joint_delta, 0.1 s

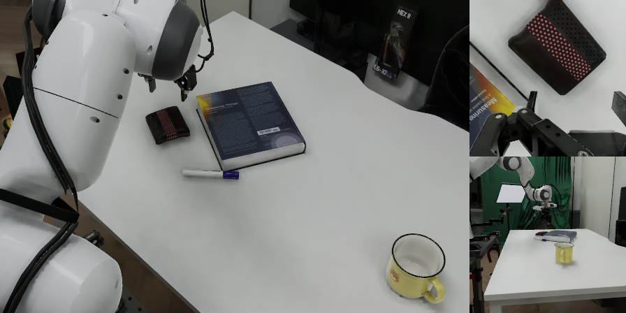R joints 20 52 22 -85 -22 133 27, 552 443 70, -2 1 -100, -40 92 2, 80. Camera -60 -417 938, 48 49 -72, 71 -70 0

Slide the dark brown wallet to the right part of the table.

R510509492523492496509501
